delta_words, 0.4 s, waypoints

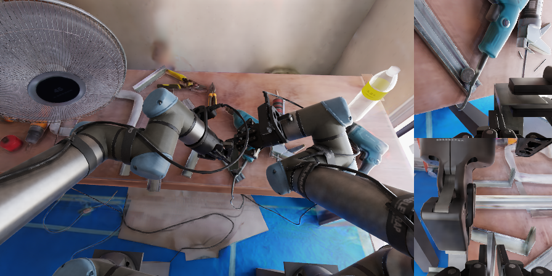R 60 582 318, -83 56 5, 4 -2 100, 14. L 50 611 279, 56 83 -5, 82 -56 -5, 1. Camera 764, -2 86 51, 100 3 0

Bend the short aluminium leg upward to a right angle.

R right 10 up 15 near 1 tipaway 0 open 9 L right 0 close 1
